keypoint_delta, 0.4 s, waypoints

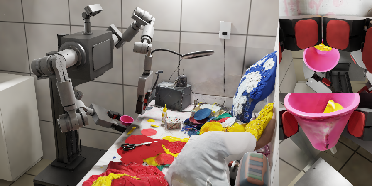R -88 943 1945, 72 51 47, 39 25 -88, 56. L 10 847 1900, -12 99 4, -36 0 -93, 1. Camera 890, 0 34 94, 100 0 0

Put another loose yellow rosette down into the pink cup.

R500500500504503491496497510 L545500491507501505504501497
